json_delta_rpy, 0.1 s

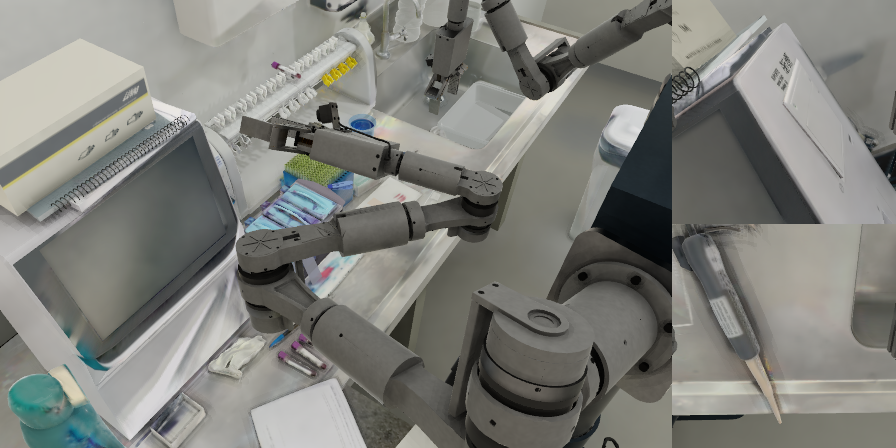R 463 -419 161, 1 -3 -100, 0 -100 3, 81. L 485 179 463, 98 21 1, 18 -81 -57, 81. Camera 15 649 961, 39 -55 -73, -82 -58 0

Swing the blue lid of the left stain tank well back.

{"left": {"position": {"x": 4.5, "y": -17.9, "z": -5.3}, "rotation": {"roll": -0.7, "pitch": 0.1, "yaw": -2.6}}}
